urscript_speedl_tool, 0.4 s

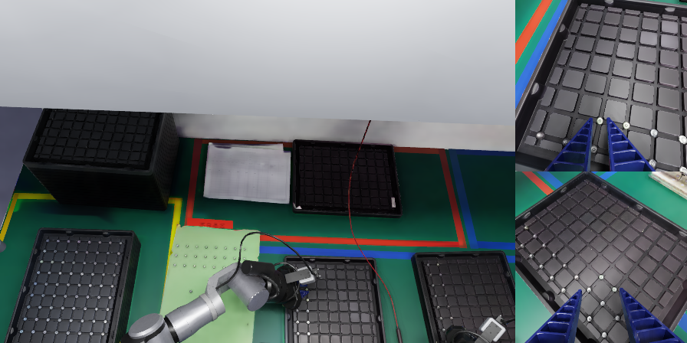R 604 1196 182, 48 71 51, 73 0 -69, 47. L 176 1276 324, 69 70 16, 22 1 -98, 18. Camera 1302, 2 87 50, 100 -2 0

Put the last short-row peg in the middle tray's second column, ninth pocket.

speedl(in_tool([0.000, 0.000, 0.000, 0.00, 0.00, 0.00]), a=5) # right
rq_move(139) # right
speedl(in_tool([-0.023, -0.015, -0.098, 0.08, -0.01, -0.10]), a=5) # left
rq_move(209) # left
